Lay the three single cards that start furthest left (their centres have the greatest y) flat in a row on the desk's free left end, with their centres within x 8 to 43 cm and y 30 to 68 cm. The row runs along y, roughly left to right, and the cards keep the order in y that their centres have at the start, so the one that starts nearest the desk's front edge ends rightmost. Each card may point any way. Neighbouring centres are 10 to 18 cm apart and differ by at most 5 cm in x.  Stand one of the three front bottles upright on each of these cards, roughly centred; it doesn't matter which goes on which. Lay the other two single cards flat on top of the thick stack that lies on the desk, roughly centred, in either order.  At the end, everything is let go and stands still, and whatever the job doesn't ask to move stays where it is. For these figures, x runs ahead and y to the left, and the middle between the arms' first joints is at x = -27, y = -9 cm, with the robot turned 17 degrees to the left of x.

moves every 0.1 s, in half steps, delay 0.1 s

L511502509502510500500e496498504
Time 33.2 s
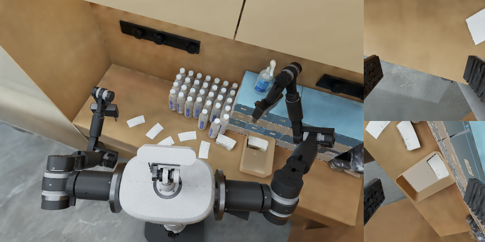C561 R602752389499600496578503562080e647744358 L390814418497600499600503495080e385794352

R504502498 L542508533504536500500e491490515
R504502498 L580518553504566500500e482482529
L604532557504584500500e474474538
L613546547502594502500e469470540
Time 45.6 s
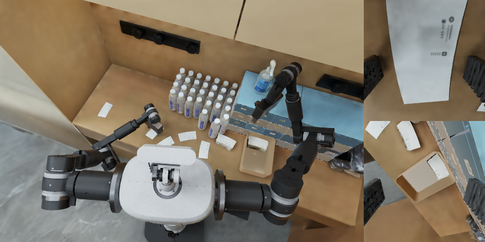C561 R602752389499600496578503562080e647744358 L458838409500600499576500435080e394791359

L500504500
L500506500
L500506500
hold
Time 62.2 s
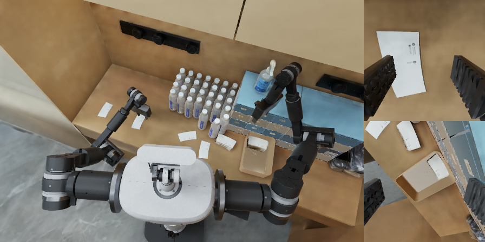C561 R602752389499600496578503562080e647744358 L447824432511599505586493449055e396787362

L813316499542590445500e575420569
L678386488524552470500e547448541
L662380463524548474500e547446537
L716342427534568462500e557430542
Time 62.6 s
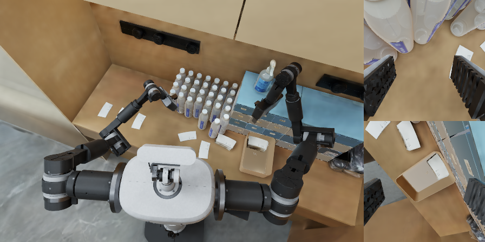C561 R602752389499600496578503562080e647744358 L498795432547587512545488411055e408774374

L695342415532562464500e557428538
L612404440521536479500e536454522
L540462475508514493500e515482509
L506494496
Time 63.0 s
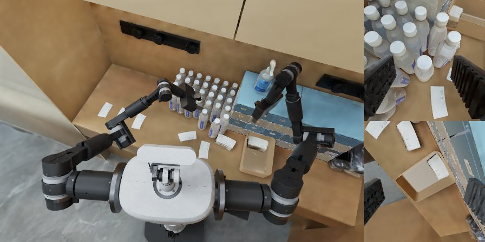C561 R602752389499600496578503562080e647744358 L530770418568573506509499400055e417763380

hold
hold
hold
L504510500
L506522500
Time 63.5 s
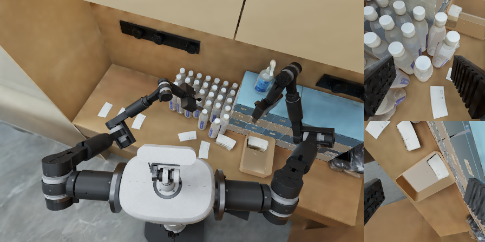C561 R602752389499600496578503562080e647744358 L530770418567574505509499400055e417763380

L506528500e482500505
L506530500e478498507
L502532504
L502524502
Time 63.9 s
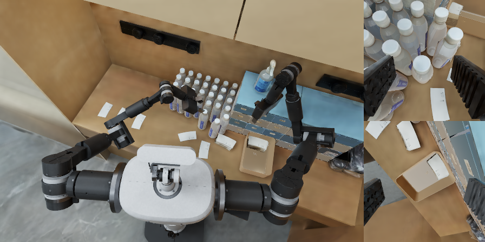C561 R602752389499600496578503562080e647744358 L532775418568573505508499400054e415763380

L504522500
L504526502
L506528502e492506499
L506530500e492506499
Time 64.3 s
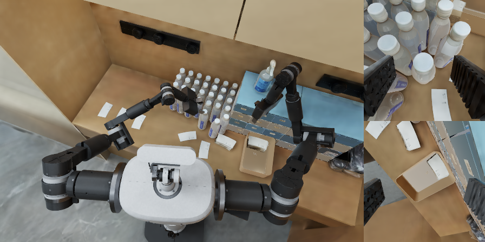C561 R602752389499600496578503562080e647744358 L533780419568573505508499400054e415765379

L504532502
L504522500
L508520499
L514522501
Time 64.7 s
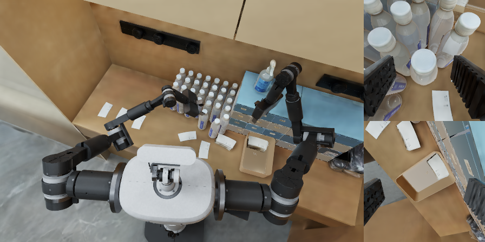C561 R602752389499600496578503562080e647744358 L534785419568574505509499400054e415766379

L516524501
L516524499
L512518499
L508514499
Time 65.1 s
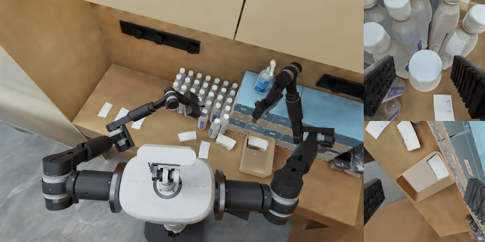C561 R602752389499600496578503562080e647744358 L537790420567574505509499400054e416767377

L508512499
L506510500500500500466
L502504500500500500466
L500500500500500500482
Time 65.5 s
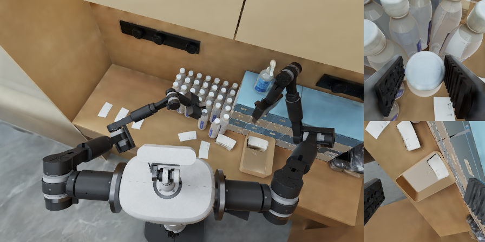C561 R602752389499600496578503562080e647744358 L538792420567574505509499400035e417767377

L500500500500500500490
L500500500500500500490
L500500500500500500490
L500494500
L500488500
L495484492
L491480487
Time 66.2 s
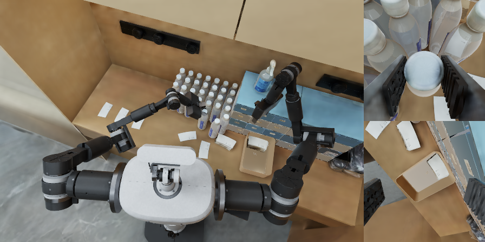C561 R602752389499600496578503562080e647744358 L538792419567574505509499400031e417767377

L489478487
L487478485
L487478485
L487480485
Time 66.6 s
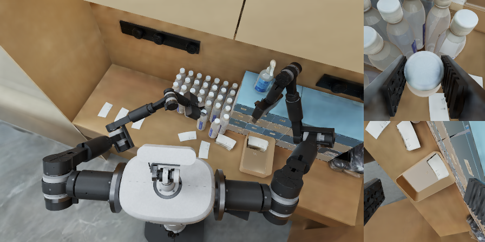C561 R602752389499600496578503562080e647744358 L536787416567574505508499400031e416767377

L487480485
L489482487
L491482487
L489480487
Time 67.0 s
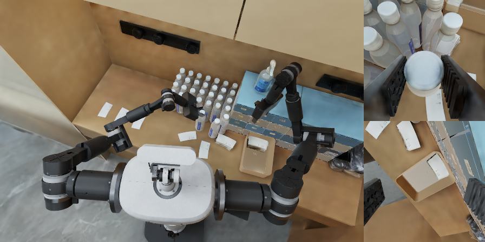C561 R602752389499600496578503562080e647744358 L533783413567574505508499400031e413768378

L487478485
L487480485
L489480487
L489480487
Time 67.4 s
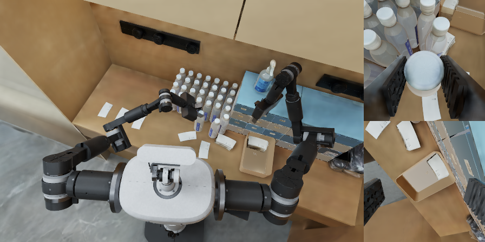C561 R602752389499600496578503562080e647744358 L531779409567574505508499400031e412768378

L487478485e500506496
L489480487e500506496
L497488492
hold
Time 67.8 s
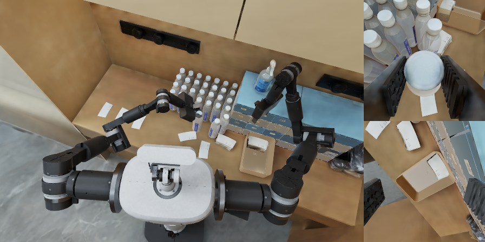C561 R602752389499600496578503562080e647744358 L528775407567574505508500400031e411768378

hold
hold
L492500507e494504498
L474502528498494498490e484510497
L446506556496488496490e467518492
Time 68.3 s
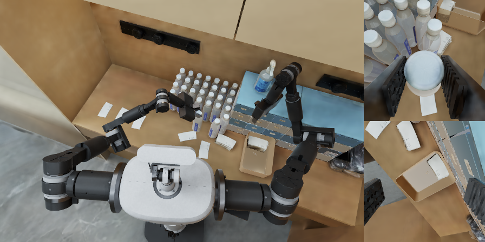C561 R602752389499600496578503562080e647744358 L527775408567574505509499400031e410769378

L411512580496482496490e453526489
L382518598494478496490e441532484
L353524610492474497490e430534479
L323526616492468497490e422536473
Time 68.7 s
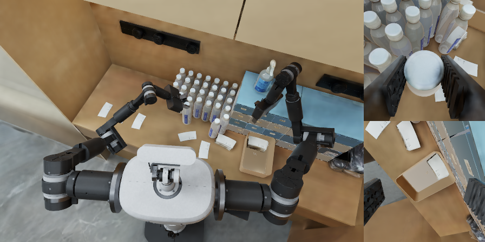C561 R602752389499600496578503562080e647744358 L507777425568572512522495403031e400774375

L295530610494466496490e416538466
L274534599496466498490e411536460
L255534587498464500490e411532456
L246530569500462502490e411528452
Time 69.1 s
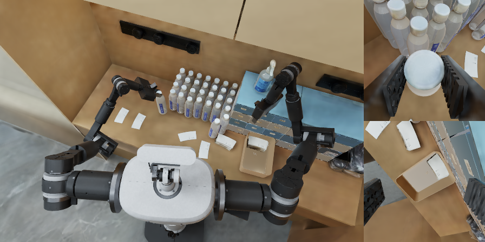C561 R602752389499600496578503562080e647744358 L463783447565571525544491411031e383781368

L243524547500462504490e414524450
L249518527502466506490e421518451
L268512508502468506490e429514451
L287506492502470506490e435510454
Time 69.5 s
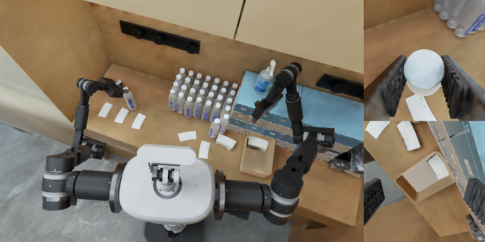C561 R602752389499600496578503562080e647744358 L405787456553573543568494427031e366786357

L317500484504476506490e445506460
L352496480504480506490e456504467
L394494481502486506490e468500476
L437496488500492504490e481500487
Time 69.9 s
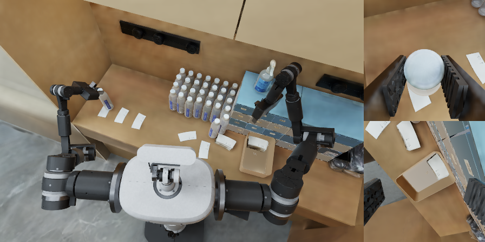C561 R602752389499600496578503562080e647744358 L377787452544573551577498436031e357788350

L476498496e492500495
L494500498
hold
hold
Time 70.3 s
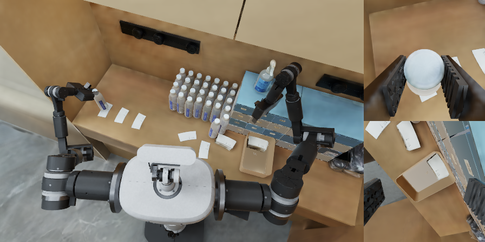C561 R602752389499600496578503562080e647744358 L371786451542574553578499438031e355788348

hold
L500510502
L500522500
L500526498
L500520498
L502514500
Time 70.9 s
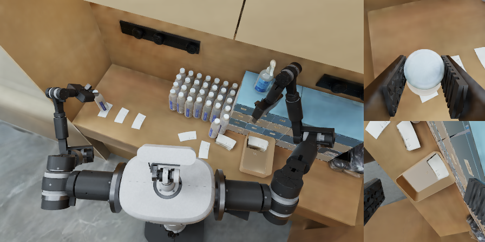C561 R602752389499600496578503562080e647744358 L371790451542574553578500438031e355789347

L500508500e516506501
L500506500e518506503
L502502502502500498524
L502500500500500500524
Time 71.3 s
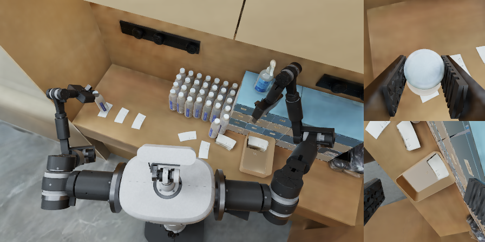C561 R602752389499600496578503562080e647744358 L371791451542574553579500438037e357790347

L500502498500500500511
hold
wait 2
L498488496
L495478492
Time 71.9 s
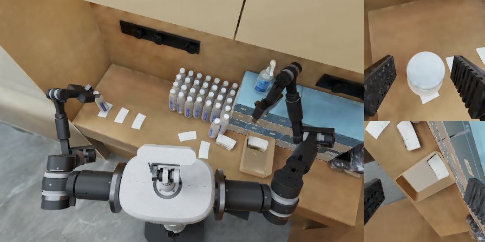C561 R602752389499600496578503562080e647744358 L371791451542573553578500438054e357790347

L491474493
L491472493
L491472493
L491472493e507492516
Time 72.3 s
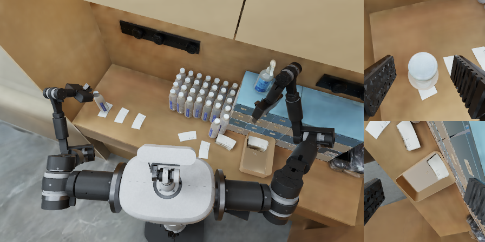C561 R602752389499600496578503562080e647744358 L370786449543573553578500438054e356788348

L491472493e509492517
L493470492
L494482496
L498494500
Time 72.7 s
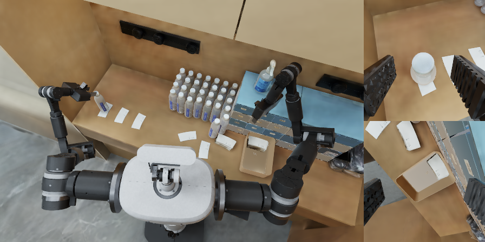C561 R602752389499600496578503562080e647744358 L368781448543573553578500438054e357787350

hold
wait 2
L508502503e502500502
L535504514500506498500e509498509
L574506525500512496500e517496517
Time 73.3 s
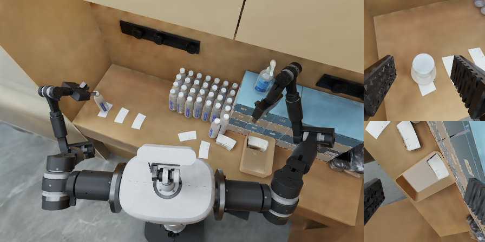C561 R602752389499600496578503562080e647744358 L369780448543573553578500437054e357787351

L610506533500518494500e528496524
L647508536499524490500e538496530
L679506536501526490500e548494535
L704504526501530490500e555492538
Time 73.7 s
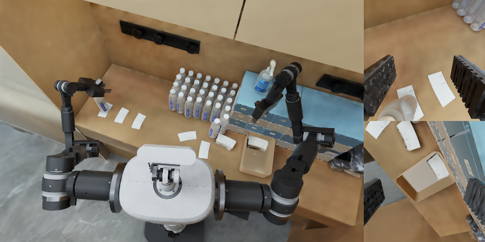C561 R602752389499600496578503562080e647744358 L395782455554570547568496427054e363785356

L729502513499534490500e563486542
L744498498501534490500e569482543
L755494477501536490500e573480543
L757492453501538492500e577474543
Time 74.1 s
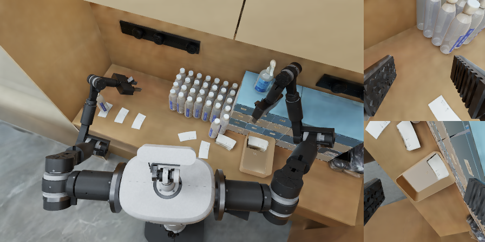C561 R602752389499600496578503562080e647744358 L444782458568565533549492413054e376783365

L754490431504538494500e581470541
L749490411504538496500e583468539
L728494399504536498500e582464535
L705496390504532500500e578462529
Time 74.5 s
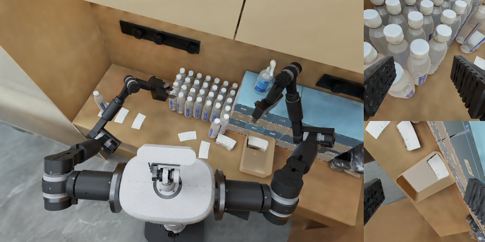C561 R602752389499600496578503562080e647744358 L496781443578562514523493403054e392777373

L684498381506530500500e576462525
L661502383508530501500e569464519
L633506391506526502500e565464516
L606508405506520502500e555470510
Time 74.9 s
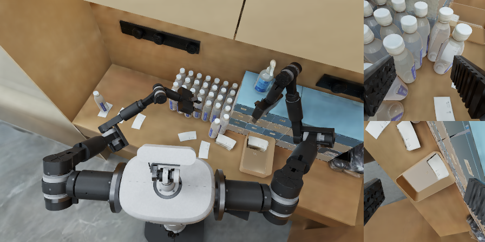C561 R602752389499600496578503562080e647744358 L533782419579561499502496400054e407769378

L579506423506516502500e545476507
L554506444504512502500e532480504
L530504468502506502500e518488503
L511500487e508496501
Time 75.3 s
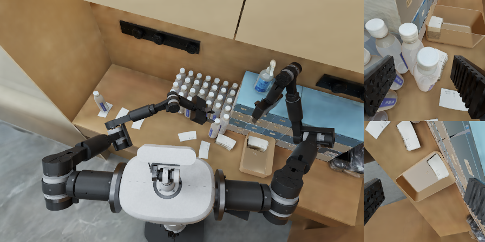C561 R602752389499600496578503562080e647744358 L548783405578562493492500400054e415765379

hold
hold
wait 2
L508510499
L514520499
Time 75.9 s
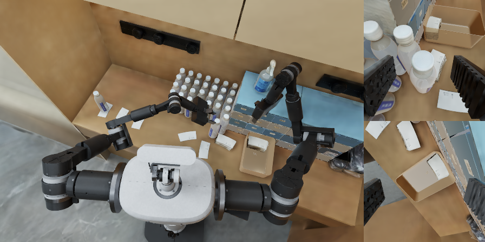C561 R602752389499600496578503562080e647744358 L550784404578563493491500400054e417764379

L518522497e526522474
L518524497e530526472
L522522493
L520522495
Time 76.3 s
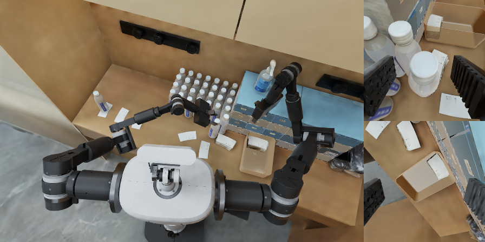C561 R602752389499600496578503562080e647744358 L553788404578563493491500400054e421767376

L512516497
L508514497
L508514499e515514483
L506508500500500500466e513512485
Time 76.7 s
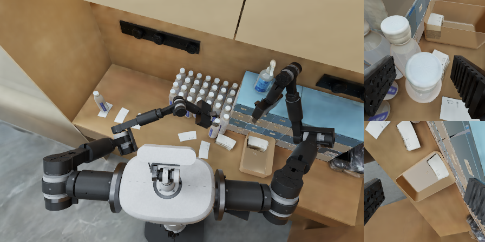C561 R602752389499600496578503562080e647744358 L555791404578563493491500400054e423768374

L506500496498500498466
L500500498500500500482
L500502500500500500489
L500500500500500500489
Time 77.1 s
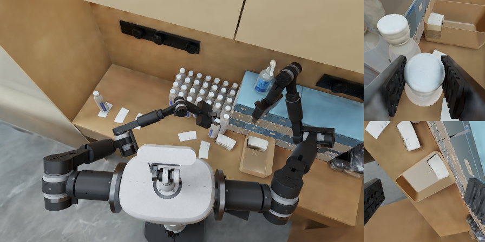C561 R602752389499600496578503562080e647744358 L556792403578562493491500400031e424769373

L500500500500500500489
L500488500
L500476500
L500474500
L502468500
L502468500
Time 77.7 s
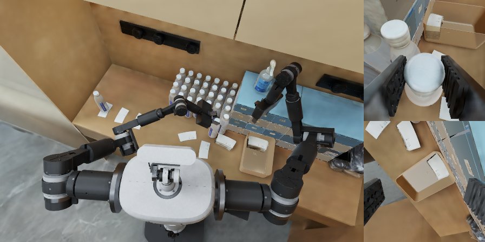C561 R602752389499600496578503562080e647744358 L556789403577563493491500400031e425768373

L500474502
L496478494
L491478487
L489478485
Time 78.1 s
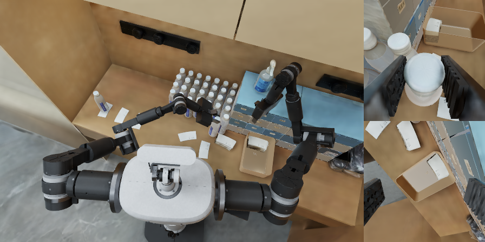C561 R602752389499600496578503562080e647744358 L555784402577563493491499400031e424767375

L487478485
L487480487
L491484491
L491484489
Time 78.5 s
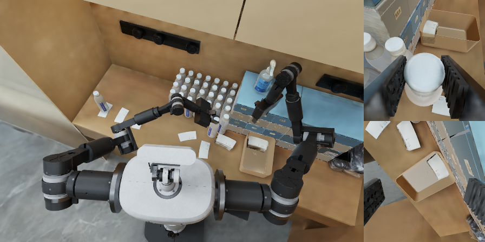C561 R602752389499600496578503562080e647744358 L553780399577563493491499400031e422767375

L489480485
L489480485
L489480487
L489478485
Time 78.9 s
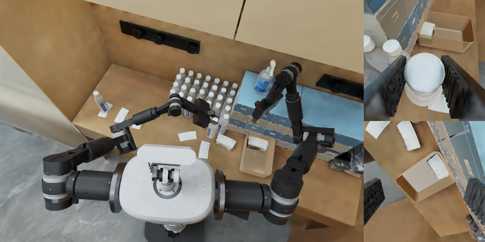C561 R602752389499600496578503562080e647744358 L550776396577563493491499400031e421767376

L491484489
L496492496
hold
Le506506494
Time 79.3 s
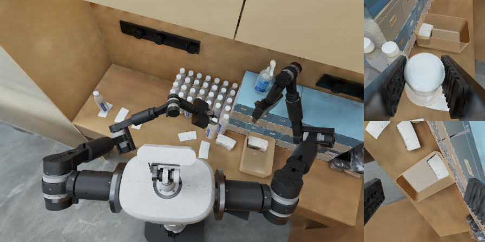C561 R602752389499600496578503562080e647744358 L549773394577563493491499400031e420767376

Le506506494
hold
hold
hold
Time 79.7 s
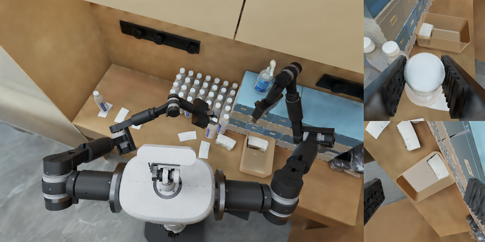C561 R602752389499600496578503562080e647744358 L549773395577563493491499400031e420768375

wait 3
L494500506e498502500
L474506528498496500490e486508499
L444512558496492502490e470516498
L411518584494490502490e456522497
L383522602492488503490e443528494
